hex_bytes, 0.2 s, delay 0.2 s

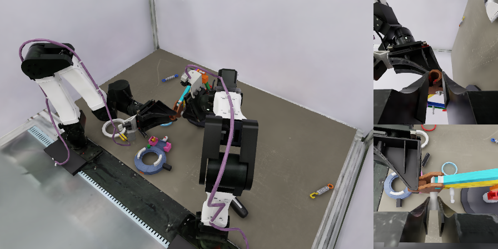R -6 592 610, -75 45 48, 52 -3 85, 13. L -54 592 590, 85 -4 -52, -2 99 -10, 23. Camera 776, 0 73 68, 100 1 0

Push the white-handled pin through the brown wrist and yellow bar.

80280780680B80D7FEFFF7FB8057FF80080080089E
